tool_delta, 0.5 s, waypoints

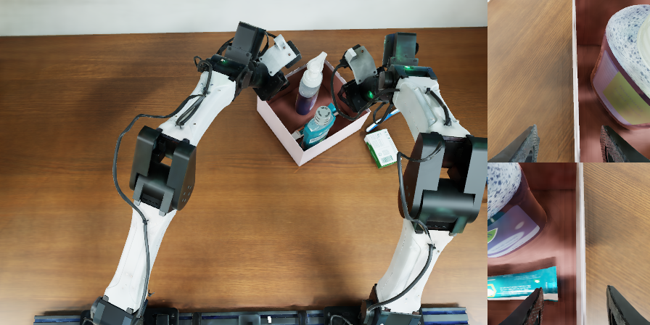R 244 839 519, -30 84 45, 84 1 54, 40. L 82 837 558, 59 71 38, 54 0 -84, 40. Camera 920, -1 93 37, 100 1 0

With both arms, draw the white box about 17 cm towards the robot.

R501502502499500500499 L499503502501501499499
